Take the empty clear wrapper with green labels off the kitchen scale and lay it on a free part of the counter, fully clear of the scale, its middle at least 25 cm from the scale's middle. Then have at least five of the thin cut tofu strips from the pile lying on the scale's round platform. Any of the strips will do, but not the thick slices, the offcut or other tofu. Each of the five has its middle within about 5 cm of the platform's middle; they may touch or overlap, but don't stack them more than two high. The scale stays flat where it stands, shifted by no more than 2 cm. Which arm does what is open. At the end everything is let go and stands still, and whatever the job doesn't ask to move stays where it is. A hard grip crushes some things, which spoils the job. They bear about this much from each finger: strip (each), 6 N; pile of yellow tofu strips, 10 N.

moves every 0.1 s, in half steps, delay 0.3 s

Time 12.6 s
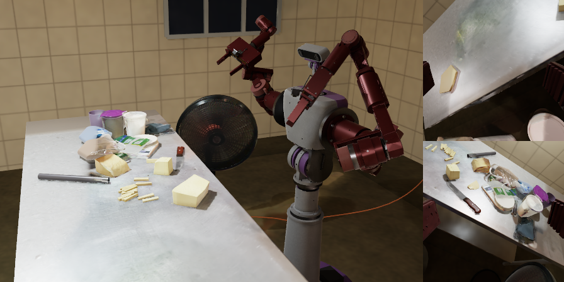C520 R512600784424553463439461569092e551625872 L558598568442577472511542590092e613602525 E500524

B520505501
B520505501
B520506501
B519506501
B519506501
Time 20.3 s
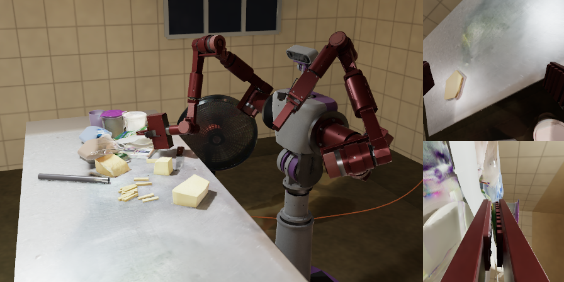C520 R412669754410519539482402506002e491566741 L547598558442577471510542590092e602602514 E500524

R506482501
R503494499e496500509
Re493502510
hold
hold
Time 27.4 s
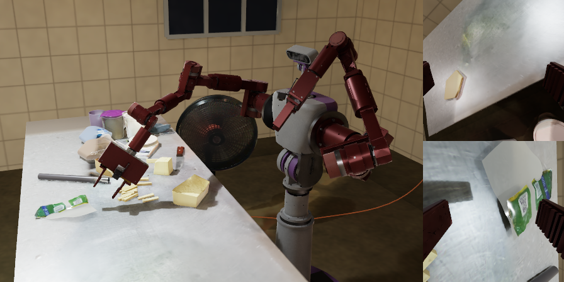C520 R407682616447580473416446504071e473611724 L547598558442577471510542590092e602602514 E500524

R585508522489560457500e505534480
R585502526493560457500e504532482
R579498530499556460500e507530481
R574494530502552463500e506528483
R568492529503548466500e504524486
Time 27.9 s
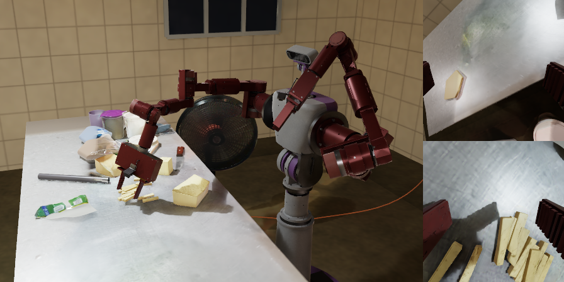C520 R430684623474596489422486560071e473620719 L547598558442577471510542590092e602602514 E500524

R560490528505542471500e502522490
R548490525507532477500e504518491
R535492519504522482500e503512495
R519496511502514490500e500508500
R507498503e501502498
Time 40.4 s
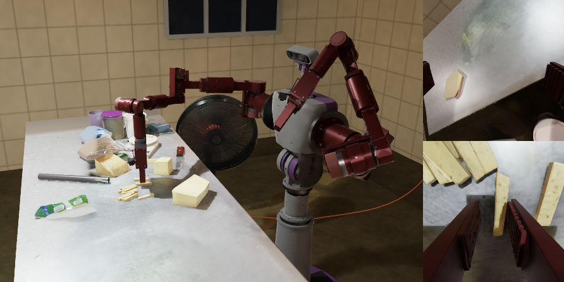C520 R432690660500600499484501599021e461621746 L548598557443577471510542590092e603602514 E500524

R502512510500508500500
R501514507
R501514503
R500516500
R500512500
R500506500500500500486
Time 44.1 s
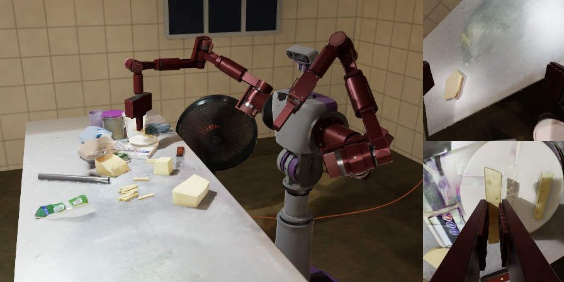C520 R414673773498600501545500589007e486595822 L547598558442577471510542590092e602602514 E500524

hold
hold
hold
R501512498
R501524498
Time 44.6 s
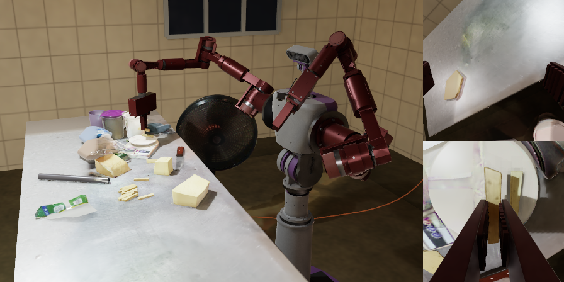C520 R416674775499600500547501588007e490596828 L547598558442577471510542590092e602602514 E500524

R501530498
R503530499
R503526499
R500524500
R500522500
R500518500
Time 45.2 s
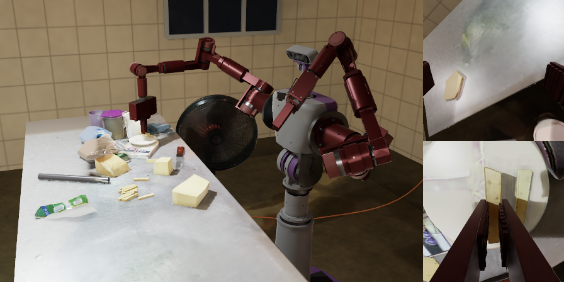C520 R416680775499600499546501589007e490597829 L547598558442577471510542590092e602602514 E500524

R500510500501500498506
R500502500500500500506
hold
hold
hold
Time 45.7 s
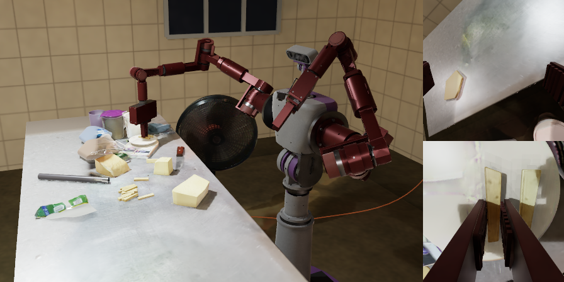C520 R416684775499600500547501589013e489598829 L547598558442577471510542590092e602602514 E500524

hold
R500490500
R500478500
R501472498
R499478497
R498478499500500500509
R500474500500500500509
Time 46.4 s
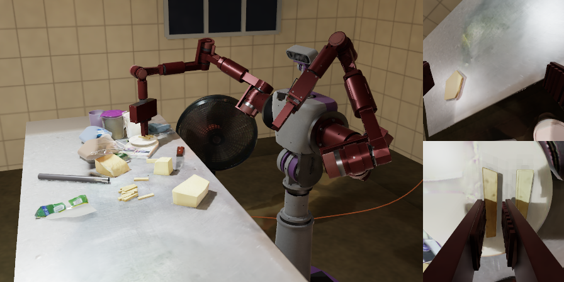C520 R416681776499600500547501588013e490598829 L547598558442577471510542590092e602602514 E500524

R498478499
R498490499
hold
hold
hold
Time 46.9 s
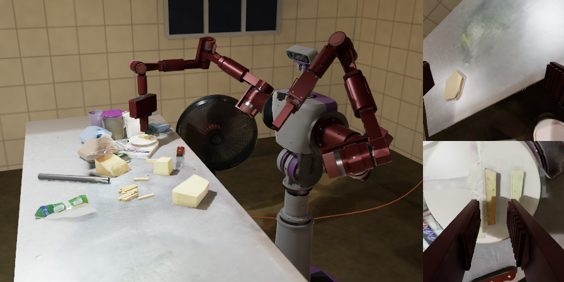C520 R416676776499600500547501588021e489596827 L547598558442577471510542590092e602602514 E500524

R493496490502496501500e492498490
R473482468505488504500e476490467
R449464430510476511500e455482435
R431454387513466515500e436480400
R428454341516458514500e423486365
R438464295516450514500e419498337
R459482254511444509500e424516315
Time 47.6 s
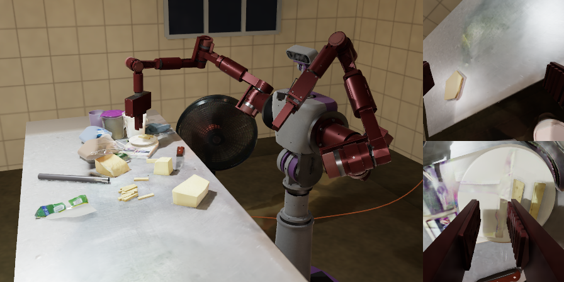C520 R404667758490599506529497596021e480595809 L547598558442577471510542590092e602602514 E500524

R493506228507442503500e436536301
R532534217505442498500e454556294
R569558221502444492500e478572296
R601574238498448486500e499580308
R627582270499452479500e517584325
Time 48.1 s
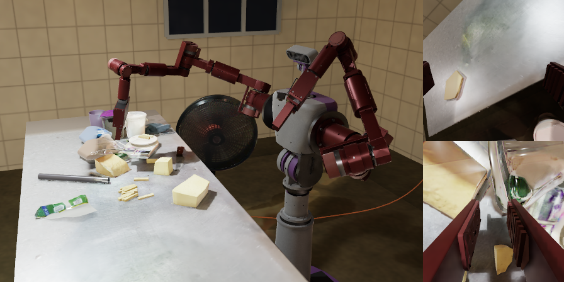C520 R402667691481598506478490597021e467602765 L547598557442577471510542590092e602602514 E500524

R636582307499460479500e533578350
R630572349497468479500e537566383
R604554396497476483500e533550416
R564534444500486491500e522530453
R525514479500496496500e509512480
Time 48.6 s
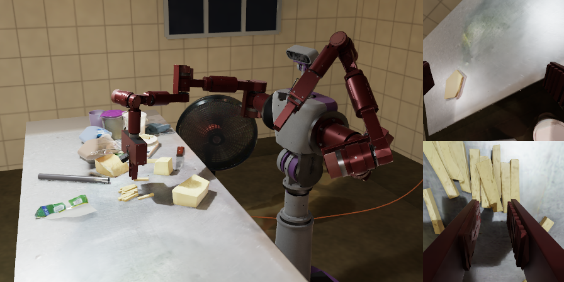C520 R433686640497600499442499582021e469618728 L548598557443576471509542590092e603602514 E500524

R504502495
hold
hold
hold
hold
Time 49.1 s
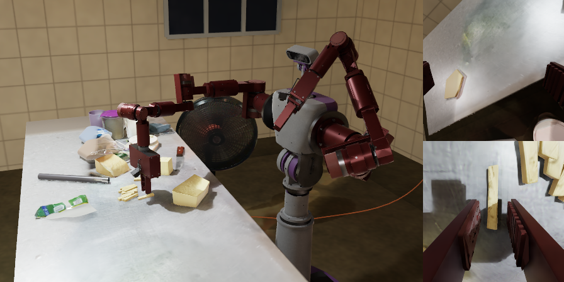C520 R439689635501600499440501580021e472623719 L548598557443576471509542590092e603602514 E500524

R499510497
R500518496
R500520496500502500500
R499512497
R500512500
R500514500
R500516500
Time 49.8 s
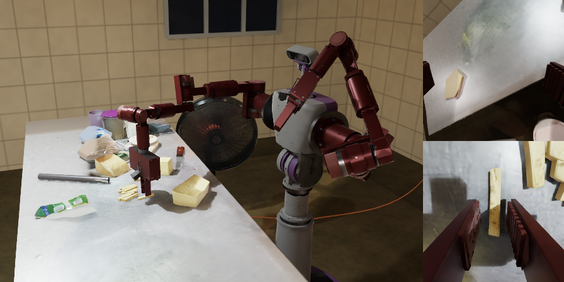C520 R439692634501600498440502580021e472624719 L548598557443576471510542590092e603602514 E500524

R500512500
R500506500500502500486
R499502502500502500486
hold
hold
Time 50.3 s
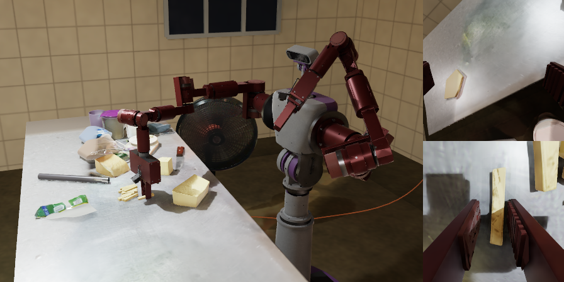C520 R439695634501600498440502580012e472625719 L548598557443577471510542590092e603602514 E500524

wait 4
R500488500
R500476500
R500470500
R500470500
R500482500
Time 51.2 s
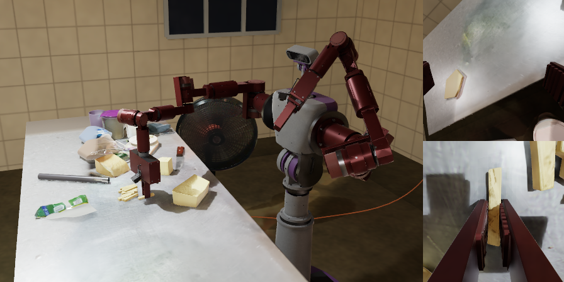C520 R439692634500600499441501581008e472624719 L548598557443577471510542590092e603602514 E500524

R500496500
hold
hold
hold
R487494509501502503500e497494505
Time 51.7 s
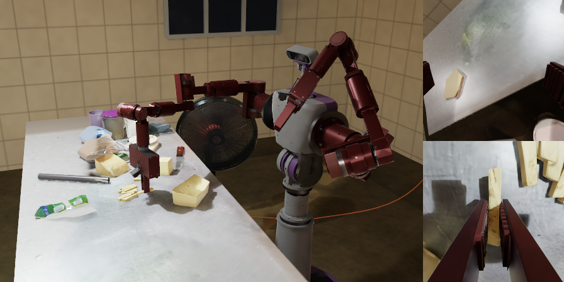C520 R439689634500600499441501581008e471621721 L548598557443577471510542590092e603602514 E500524

R456480537501508507500e486482529
R418462574500518513500e473464562
R386446619500528518500e463448597
R370436662502536519500e462434628
R369432701502544519500e472426653
R383438732501550516500e485424677
R410450756500554509500e503430690
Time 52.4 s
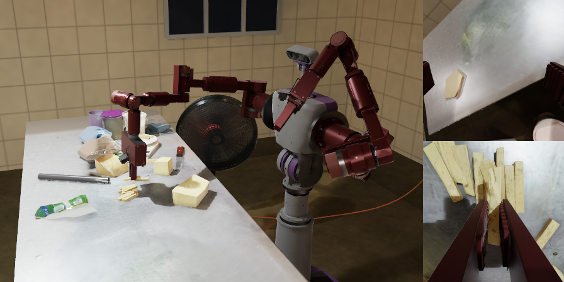C520 R417679657489599501457494590008e467612739 L548598557443577471509542590092e603602514 E500524

R443468770496556503500e524440697
R480490767495556497500e543452699
R514512752493556492500e558470687
R542530721488554488500e566488668
R558542682487548485500e569502645
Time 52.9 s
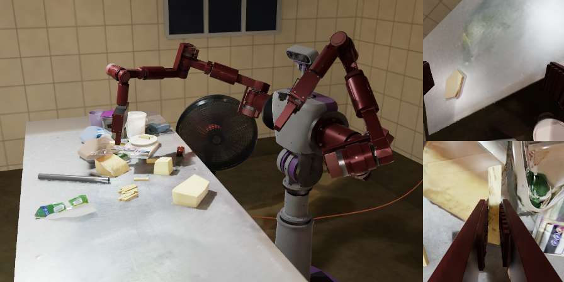C520 R397669722484599507506494600008e468597784 L548598557443577471510542590092e603602514 E500524

R562544640487540485500e563510616
R553538594488528488500e549512583
R535524552493516492500e531508547
R514508517497506497500e511504518
hold
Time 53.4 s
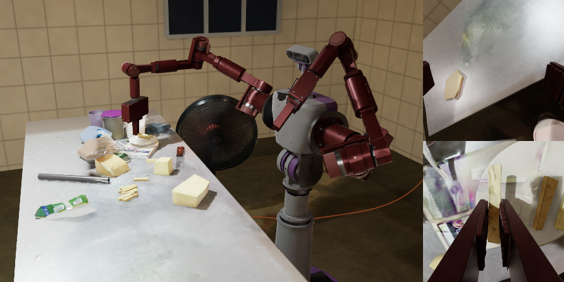C520 R411678767498600500544500590008e482594818 L547598558442577471510542590092e602602514 E500524

hold
hold
hold
R500512500
R500524500
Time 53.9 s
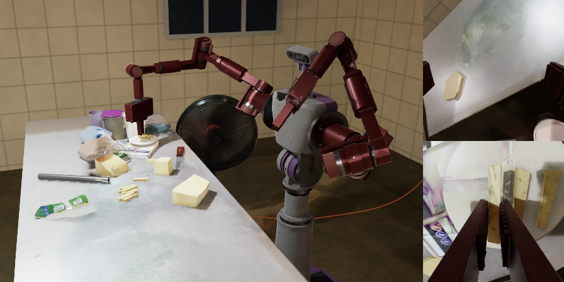C520 R413679769500600499546501589008e485596823 L547598558442577471510542590092e602602514 E500524

R502528501
R502526501
R500514500502500501505
R500504500502500501505
hold
hold
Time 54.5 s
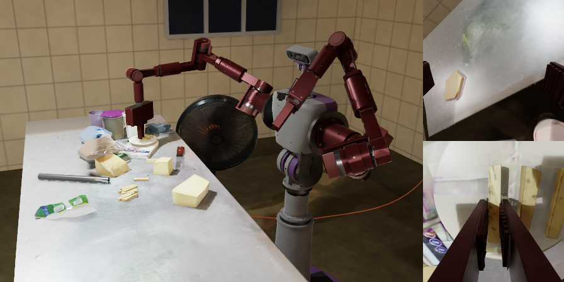C520 R413684769499600499546501589011e485597823 L547598558442577471510542590092e602602514 E500524

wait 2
R500488500
R498476499
R498472499
R500480500
R501478498498500499512
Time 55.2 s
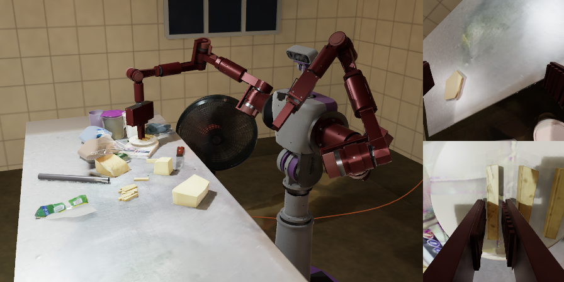C520 R413682770499600500547500588012e485596823 L547598558442577471510542590092e602602514 E500524

R499474497498500499512
R498472499
R498470499
R499478497
R501492498
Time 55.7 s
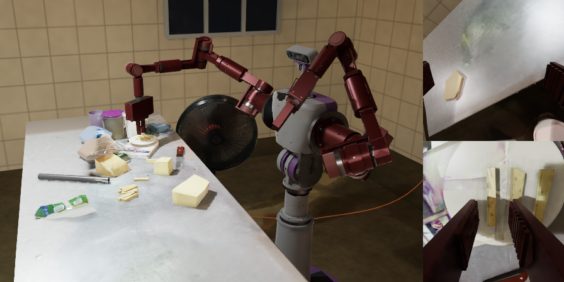C520 R413676770500600499547501588024e486595823 L547598558442577471510542590092e602602514 E500524

hold
hold
hold
R492498479503496503500e490496484
R476494418506484505500e462492440
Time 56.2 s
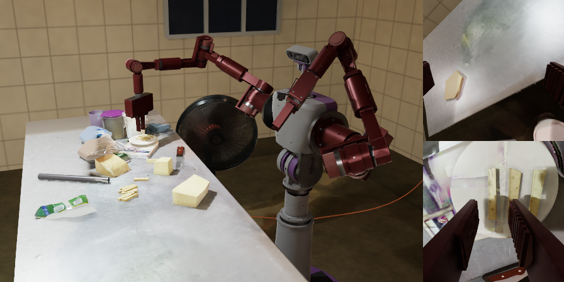C520 R413673770500600499547501588024e484594818 L547598558442577471510542590092e602602514 E500524

R469498334510470507500e428496383
R481516258508458506500e409510335
R516544206505450503500e408534303
R558568188500448496500e422560292
R593580208495452491500e446576306
R602572270493464490500e472574346
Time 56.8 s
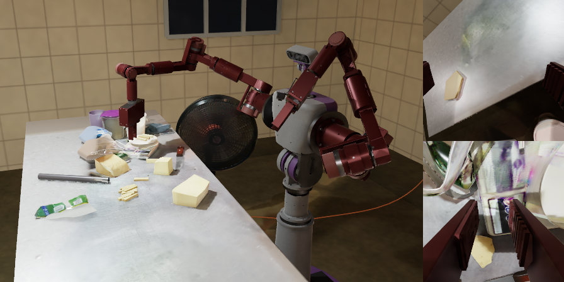C520 R409676723493600504520497598024e472596793 L547598558442577471510542590092e602602514 E500524

R579546360495478491500e489550405
R535520446498490495500e497520463
R507504490
hold
hold
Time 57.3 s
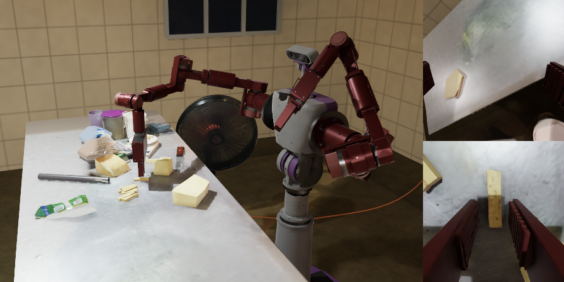C520 R429690672500600499491501600024e461609758 L548598557443576471509542590092e603602514 E500524

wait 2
R496512503500498500500
R491522505500494500500
R494526504
R498526504
R501516503500500500485
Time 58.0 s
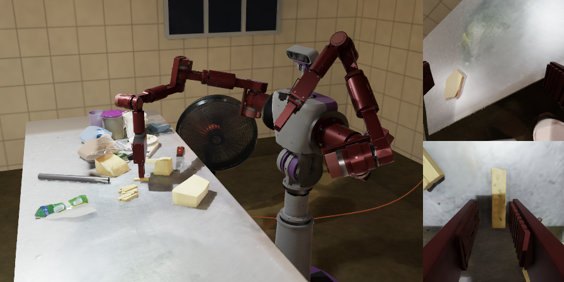C520 R428691672500600499489501599024e461610757 L548598557443576471509542590092e603602514 E500524

R499506502500500500485
R500502500500502500494
hold
hold
hold
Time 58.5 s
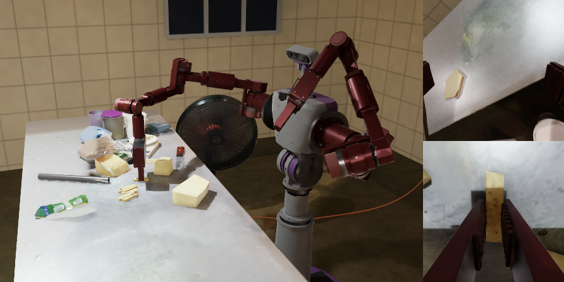C520 R428694672500600499489501599011e461612757 L548598557443576471509542590092e603602514 E500524

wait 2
R499488502
R499476502
R500472500
R500472500
R500470500
R500470500
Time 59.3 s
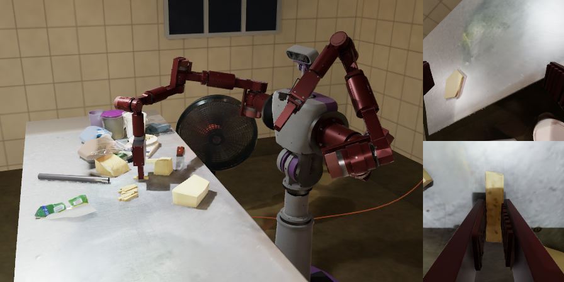C520 R428691673500600499489501599011e461610758 L548598557443576471509542590092e603602514 E500524

R500472500
R500476500
R500474500
R500472500
R500480500
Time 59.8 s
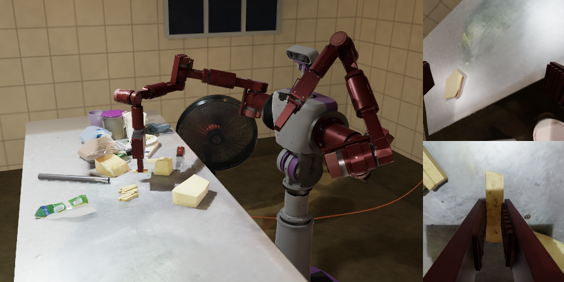C520 R427684673500600499490501599011e462607757 L548598557443576471509542590092e603602514 E500524

R500492500
hold
hold
hold
R486496524502504501500e500494518
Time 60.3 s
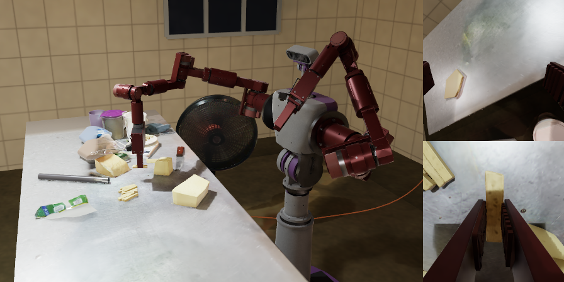C520 R427680673500600499490501599011e463604761 L548598557443576471509542590092e603602514 E500524

R449488589502516505500e504476562
R414480672505530509500e512456619
R400476743506544507500e529448662
R418482780501552503500e548454684
R453496785498554499500e565468690
R488512758495550497500e574486670
R512524698492540494500e567498634
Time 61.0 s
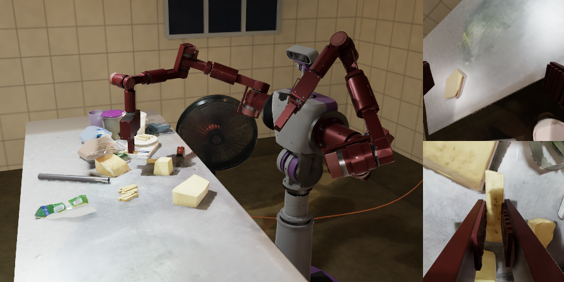C520 R409676719496600503518498598011e468597786 L548598557443577471509542590092e603602514 E500524

R517520619494524495500e544504580
R508508544496510498500e519502531
R501500507
hold
hold
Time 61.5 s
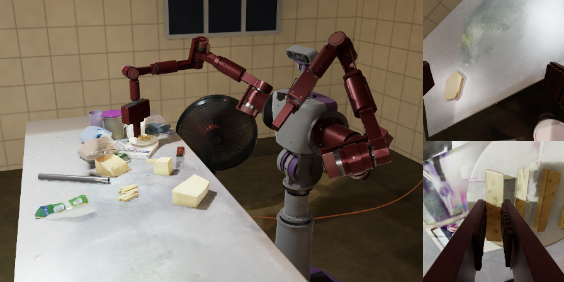C520 R409680764499600500547501588011e482594817 L547598558442577471510542590092e602602514 E500524

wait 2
R500512500
R500522500
R502524501
R502522501
R500518500
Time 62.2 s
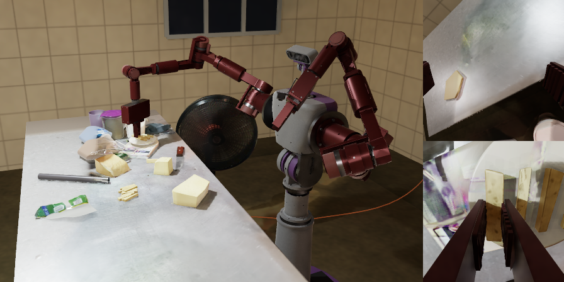C520 R409682763499600499547502588011e482594818 L547598557442577471510542590092e602602514 E500524

R500508500500500500506
R500502500500500500506
hold
hold
hold
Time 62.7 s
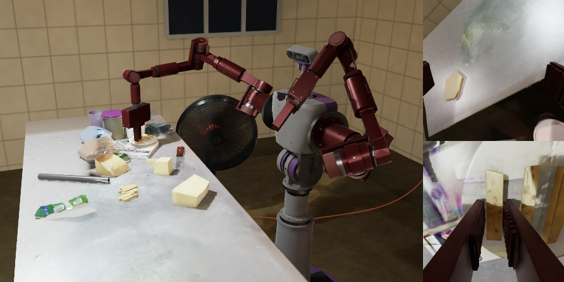C520 R410684763499600499547502589016e482595818 L547598557442577471510542590092e602602514 E500524

hold
R500488500
R500476500
R499472497
R499480497
R500480500500500500540
R500474500500498500540
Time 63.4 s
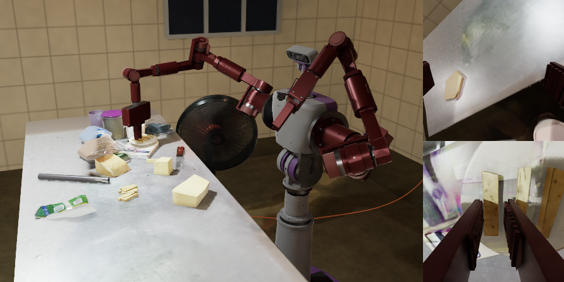C520 R410681764499600499547501588016e482594818 L547598557442577471510542590092e602602514 E500524

R499478497500498500540
R499490497500500500522
R500498500500500500508
hold
hold
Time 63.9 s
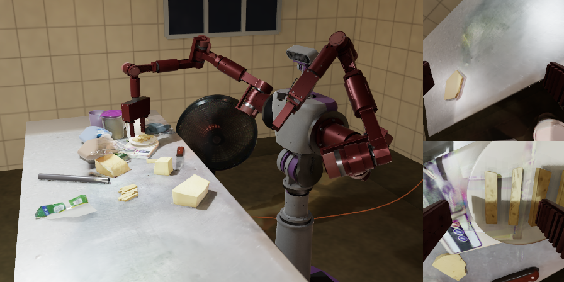C520 R410677764499600499547501588078e482593817 L547598557442577471510542590092e602602514 E500524

hold
R491496487502502501500e491498487
R467482456506506507500e474496457
R444468408508508512500e454496419
R430464355508512517500e439502379
R435472307503516517500e432516347
R457488269499518513500e434534322
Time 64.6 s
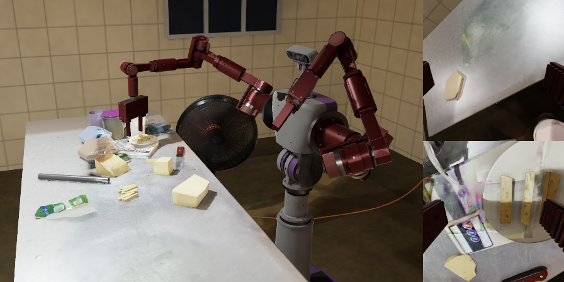C520 R403672755494600503551501586078e478594806 L547598558442577471510542590092e602602514 E500524

R489516248495520506500e447552306
R523544244492522498500e465568303
R559568258491524491500e486580311
R585580288491524485500e505582333
R594580327495520482500e517574358
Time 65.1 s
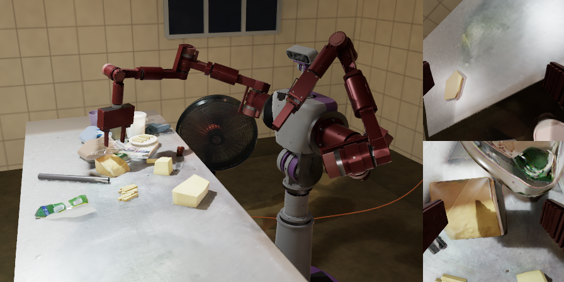C520 R395672697486599503567508574078e465602766 L547598557442576471510542590092e602602514 E500524

R584570376497516483500e521558393
R556544427499510488500e516536439
R521518474e507514475
R504504495
hold
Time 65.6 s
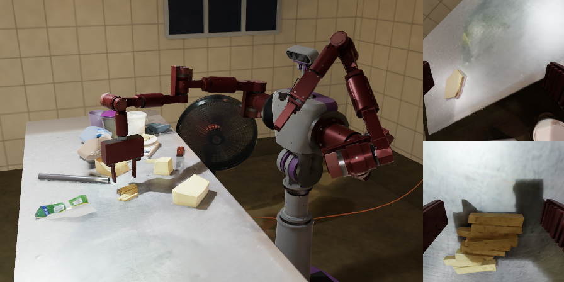C520 R415689656499600499579501562078e466617733 L548598557443576471509542590092e603602514 E500524

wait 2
R500502500
R500504500
R502506501
R502506501500502500500
R500506500
R499506502500502500500
R502506501
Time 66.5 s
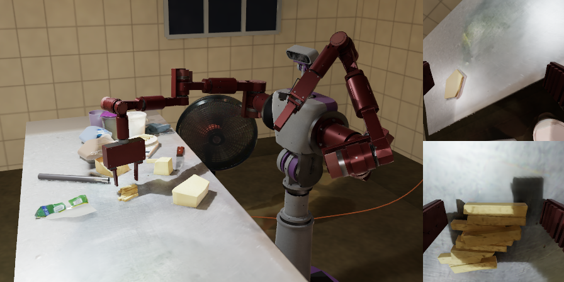C520 R416690655499600499579501561078e467619731 L548598557443576471509542590092e603602514 E500524

R502504501500502500500
R500504500
R500504500
hold
hold
